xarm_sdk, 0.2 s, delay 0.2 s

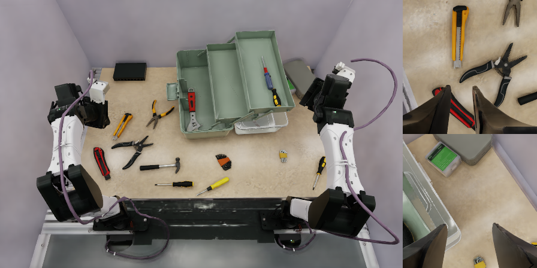R 359 -397 268, 78 -34 -53, -47 -87 -14, 53. L 337 377 184, 61 -17 -77, -27 -96 0, 28. Camera -161 15 972, 48 -1 -88, -1 -100 0
right.set_servo_cartesian([359.5, -396.9, 267.7, -165.7, -56.8, -40.4])
right.set_gripper_position(490)
left.set_servo_cartesian([336.9, 377.1, 183.9, -179.8, -39.4, -15.6])
left.set_gripper_position(255)

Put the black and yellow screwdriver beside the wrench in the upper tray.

right.set_servo_cartesian([331.2, -424.0, 222.8, -165.3, -54.7, -46.4])
right.set_gripper_position(503)
left.set_servo_cartesian([336.8, 377.1, 183.9, -179.8, -39.4, -15.6])
left.set_gripper_position(258)
